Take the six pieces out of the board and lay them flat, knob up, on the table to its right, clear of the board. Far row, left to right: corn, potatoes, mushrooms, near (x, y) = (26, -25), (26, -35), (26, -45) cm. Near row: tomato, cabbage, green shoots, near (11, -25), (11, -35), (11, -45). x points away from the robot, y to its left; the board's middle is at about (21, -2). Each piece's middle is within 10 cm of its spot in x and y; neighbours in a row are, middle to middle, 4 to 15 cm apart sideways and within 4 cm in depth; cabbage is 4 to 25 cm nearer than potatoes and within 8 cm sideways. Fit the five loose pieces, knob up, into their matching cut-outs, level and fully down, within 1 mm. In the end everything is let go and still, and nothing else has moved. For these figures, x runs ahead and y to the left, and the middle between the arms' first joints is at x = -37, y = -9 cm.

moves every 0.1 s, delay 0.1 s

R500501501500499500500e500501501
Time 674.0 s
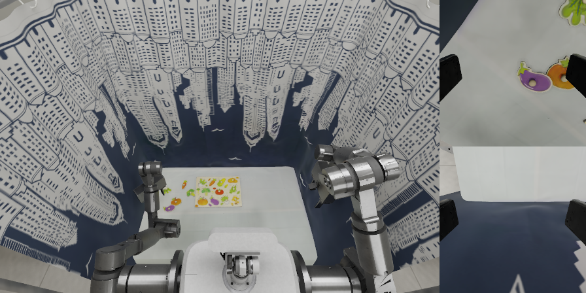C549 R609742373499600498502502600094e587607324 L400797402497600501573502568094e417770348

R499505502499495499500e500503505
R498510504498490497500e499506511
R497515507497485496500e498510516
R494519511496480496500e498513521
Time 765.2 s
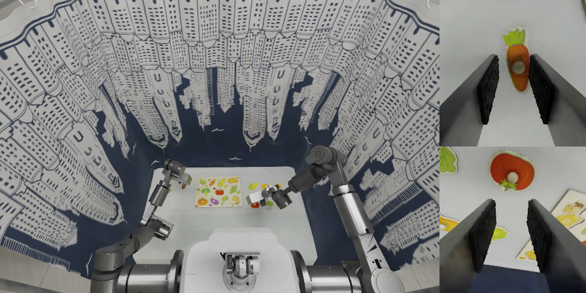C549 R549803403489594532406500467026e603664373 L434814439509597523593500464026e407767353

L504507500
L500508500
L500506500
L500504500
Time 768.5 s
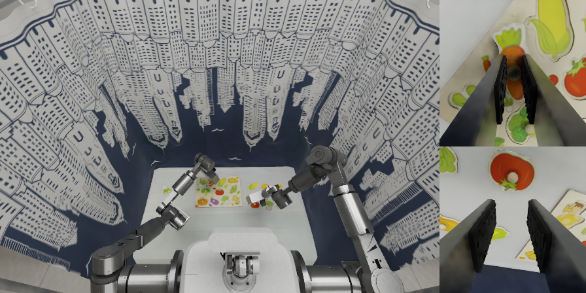C549 R549803403489594532406500467026e603664373 L482812443519597517568500426012e429751364

L500509499e504504496
L501505499e502502498
hold
hold
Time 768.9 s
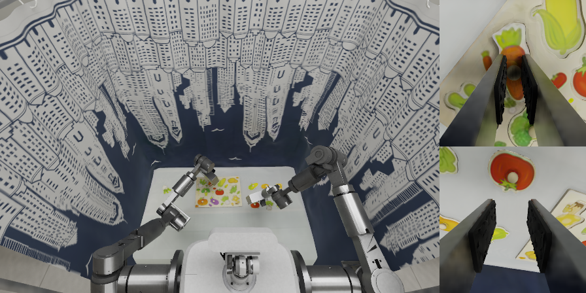C549 R549803403489594532406500467026e603664373 L481815442518597516568500427012e430752363

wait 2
L501501500e503500499
L502505501e508501497
L503506500e509502496
L502503500e505501498
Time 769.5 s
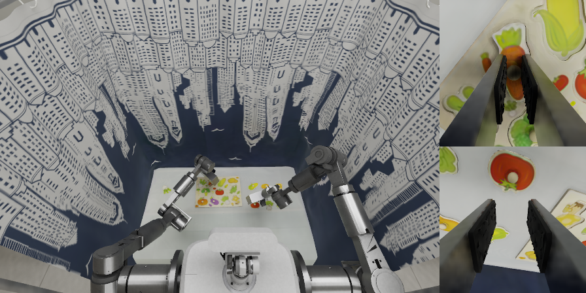C549 R549803403489594532406500467026e603664373 L482816443518597517568500427012e431752362

hold
hold
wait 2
L500501500e502501499
L500504500e503501498
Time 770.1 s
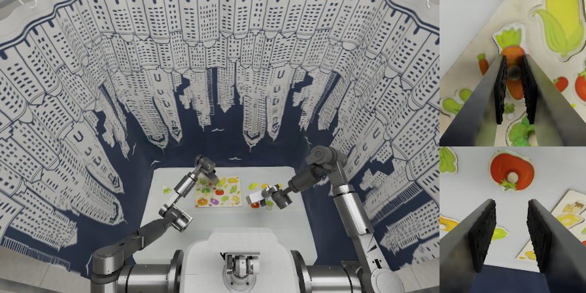C549 R549803403489594532406500467026e603664373 L482816442518597516568500427012e432752362

L500504500e503501498
L500502500e502500499
hold
hold
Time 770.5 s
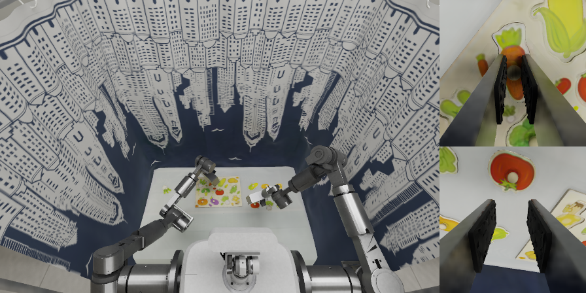C549 R549803403489594532406500467026e603664373 L482818443518597516568500427012e433753361

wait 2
L500500500500500500514
L500500500500500500514
L500500500500500500505
hold
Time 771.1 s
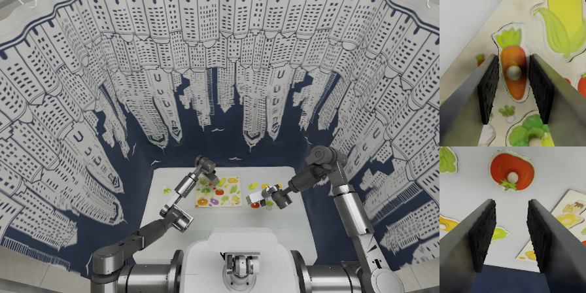C549 R549803403489594532406500467026e603664373 L482818443518597516568500427025e433753361

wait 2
L500498500
L500494500
L500490500
L500487500e486493509
L500486500e483492511
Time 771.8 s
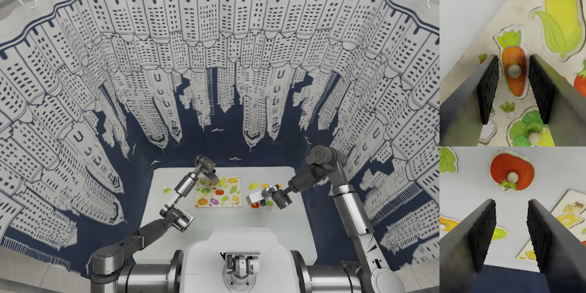C549 R549803403489594532406500467026e603664373 L483815442518597516568499427026e433752362

L498486501
L499492500
hold
hold
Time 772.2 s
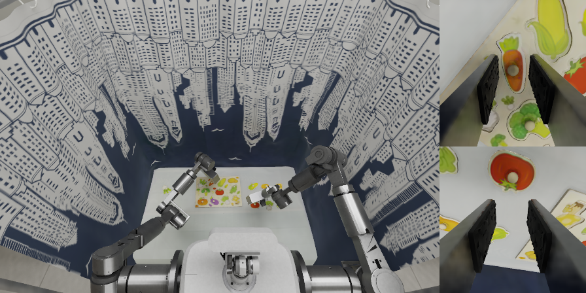C549 R549803403489594532406500467026e603664373 L482810443518597517568500427026e429750364

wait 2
L482503501499499502500e495501500
L437509501496498506500e481506499
L387513496492496511500e465510498
L357512484489494513500e455512496
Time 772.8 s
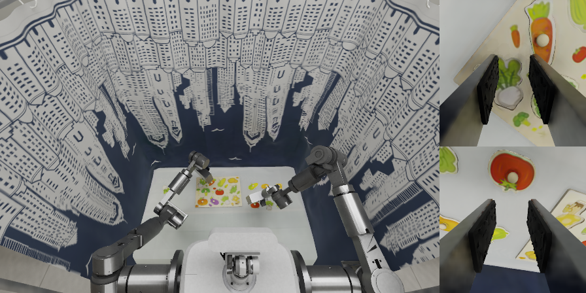C549 R549803403489594532406500467026e603664373 L464812443512598513569501427026e424752364

L357506471487493512500e454511493
L381501466488493508500e461508493
L426499475492495504500e475505495
L472500489497498502500e490501498
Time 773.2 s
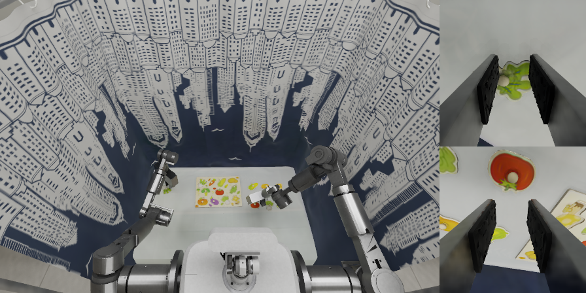C549 R549803403489594532406500467026e603664373 L409815432496600496575501434026e407756362

L496500498
hold
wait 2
L500504500
L501508500
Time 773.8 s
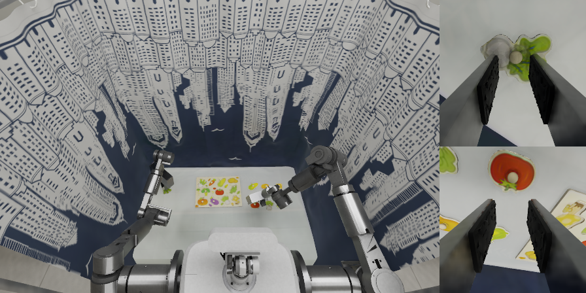C549 R549803403489594532406500467026e603664373 L405815431495600494576500435026e405756361

L502509500
L501506500
L500504500
L500505500
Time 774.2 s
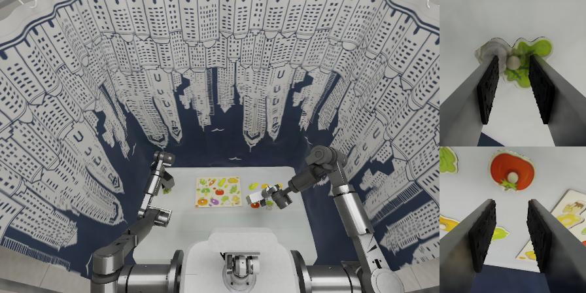C549 R549803403489594532406500467026e603664373 L405818431495600494575500434026e405757361

L500504500500500500483
L500502500500500500483
L500500500500500500495
hold
